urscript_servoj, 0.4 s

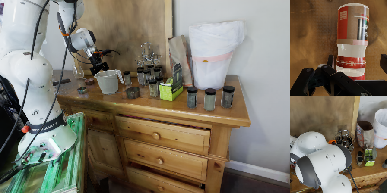R joints 36 26 35 -116 -38 122 -36, 251 496 42, 20 -23 -95, -76 -65 0, 78. Camera 238 -591 373, 24 86 -44, 94 -32 -11
servoj([0.6222, 0.4612, 0.6173, -2.0227, -0.6588, 2.1277, -0.6277])
rq_move(26)

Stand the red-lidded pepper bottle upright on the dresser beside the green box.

servoj([0.8288, 0.6251, 0.5394, -1.8031, -0.7795, 1.8399, -0.4937])
rq_move(27)
